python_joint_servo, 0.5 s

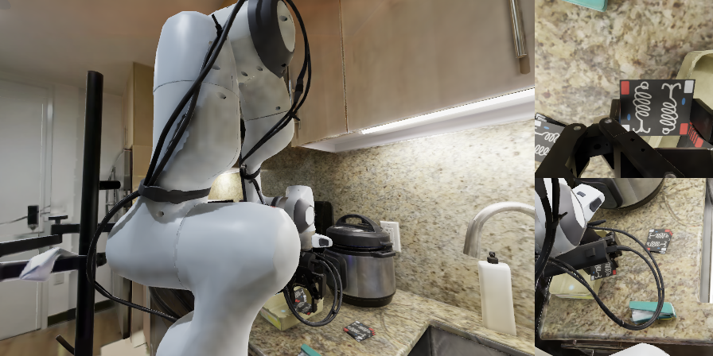R joints 39 -2 -12 -156 -1 154 12, 353 177 69, -2 -2 -100, -28 96 -1, 64. Camera -100 -287 404, 59 80 6, 81 -59 -4
arm.servo_j([0.676, -0.027, -0.217, -2.724, -0.020, 2.690, 0.206])
arm.gripper.move(0.064)

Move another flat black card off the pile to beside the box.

arm.servo_j([0.699, -0.026, -0.171, -2.767, -0.024, 2.755, 0.454])
arm.gripper.move(0.054)
